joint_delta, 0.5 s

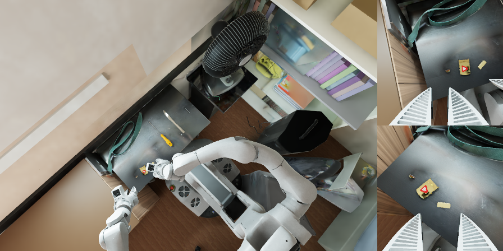R joints 20 -1 -112 -72 149 -41 -41, 561 172 69, 33 22 -92, 57 -82 1, 69. L joints -57 57 147 -92 -118 61 4, 557 349 146, 30 -9 -95, -30 -95 -1, 28. Camera 415 35 1300, 15 -15 -98, -70 -71 0

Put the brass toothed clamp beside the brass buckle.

R533462513434531512469501 L500500500500500500500502
